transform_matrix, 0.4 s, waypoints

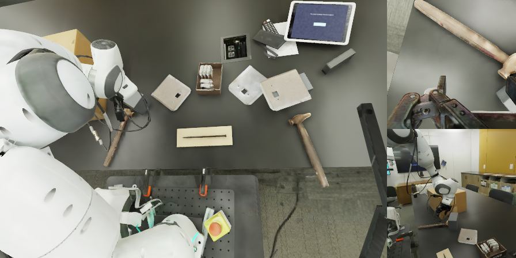R 458 284 164, -29 29 -91, 93 29 -21, 76. Camera 147 -203 954, 28 20 -94, 3 -98 -20
matrix: -0.202 0.934 -0.294 0.458 0.914 0.288 0.286 0.284 0.352 -0.211 -0.912 0.164; gripper: 0.076

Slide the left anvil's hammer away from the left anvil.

matrix: -0.562 0.802 -0.202 0.449 0.794 0.592 0.139 0.325 0.231 -0.082 -0.969 0.147
